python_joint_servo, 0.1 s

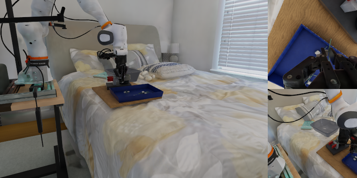R joints -17 25 -9 -128 14 153 16, 494 -240 110, 4 4 -100, 81 59 6, 16. Camera 164 -1309 344, 35 90 -25, 93 -36 0
arm.servo_j([-0.299, 0.443, -0.156, -2.226, 0.240, 2.677, 0.284])
arm.gripper.move(0.016)

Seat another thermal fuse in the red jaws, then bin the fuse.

arm.servo_j([-0.219, 0.330, -0.211, -2.409, 0.265, 2.763, 0.501])
arm.gripper.move(0.000)
